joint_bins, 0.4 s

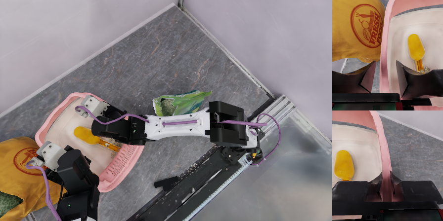R joints 49 123 93 -6 39 8, 437 55 132, 88 9 -46, 22 -95 23, 13. L joints -22 77 51 -19 -41 -18, 346 276 156, 74 41 -54, 34 -91 -22, 51. Camera 147 -2 801, 21 -16 -96, -62 -78 0

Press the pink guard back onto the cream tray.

128 130 125 133 128 128 0 130 130 112 147 129 130 160
